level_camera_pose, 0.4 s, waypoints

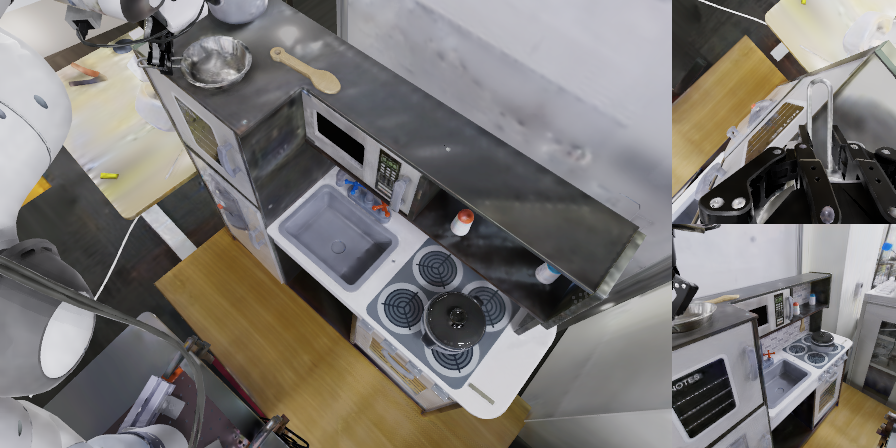R -305 556 603, -23 96 15, -1 -16 99, 23. Camera 952, 0 89 45, 100 0 0
R424639401477596515499484599023

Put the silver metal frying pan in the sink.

R449630370476595518510484598000
